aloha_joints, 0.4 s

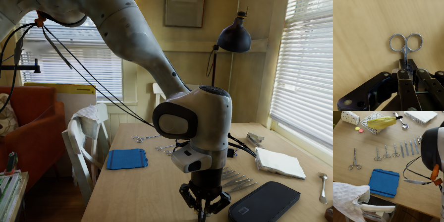R joints 10 41 -31 -115 36 146 90, 549 -219 13, 0 1 -100, 71 -70 0, 5. Camera 252 -579 432, 43 86 -27, 90 -44 3
[0.168, 0.708, -0.536, -2.004, 0.635, 2.542, 1.564, 0.06]

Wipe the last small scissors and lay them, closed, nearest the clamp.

[0.237, 0.614, -0.615, -2.047, 0.580, 2.483, 1.596, 0.00]
